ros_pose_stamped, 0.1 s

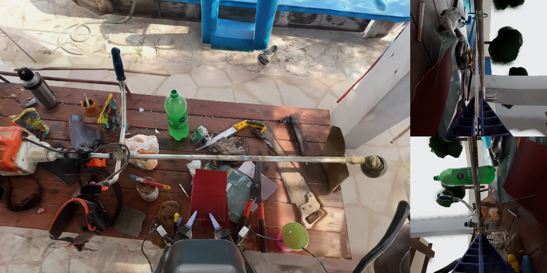R 331 -62 111, 93 36 -3, -4 1 -100, 2. L 338 2 114, 92 -40 -3, 3 0 100, 8. Camera 57 -19 1254, 49 -2 -87, -2 -100 1
right_pose: {position: {x: 0.3313, y: -0.0622, z: 0.1115}, orientation: {x: -0.588, y: 0.412, z: -0.387, w: 0.578}}
right_gripper: {position: 0.0016}
left_pose: {position: {x: 0.3383, y: 0.0023, z: 0.1138}, orientation: {x: 0.598, y: 0.396, z: 0.379, w: 0.584}}
left_gripper: {position: 0.0084}

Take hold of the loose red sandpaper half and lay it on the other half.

right_pose: {position: {x: 0.3261, y: -0.0673, z: 0.0990}, orientation: {x: -0.595, y: 0.411, z: -0.377, w: 0.578}}
right_gripper: {position: 0.0000}
left_pose: {position: {x: 0.3313, y: 0.0038, z: 0.1041}, orientation: {x: 0.601, y: 0.396, z: 0.375, w: 0.585}}
left_gripper: {position: 0.0478}
